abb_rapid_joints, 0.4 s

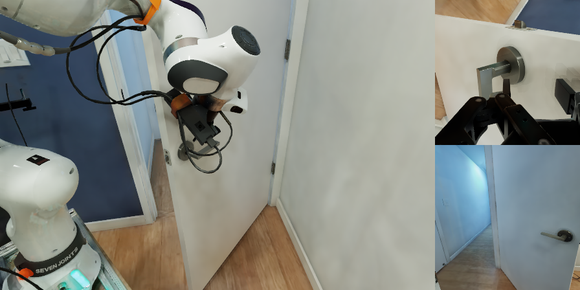R joints 30 -23 -48 -141 20 115 -29, 410 -19 1033, 1 59 -81, -8 81 59, 54. Camera 24 -531 1411, 58 60 -56, 70 -71 -3
MoveAbsJ [29.7,-22.5,-48.3,-141.3,20.2,115.4,-29.3], vmax, fine, tool0;
g_MoveTo 54.2;

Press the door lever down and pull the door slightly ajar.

MoveAbsJ [36.6,-1.2,-55.4,-131.3,36.3,114.2,-42.4], vmax, fine, tool0;
g_MoveTo 54.4;
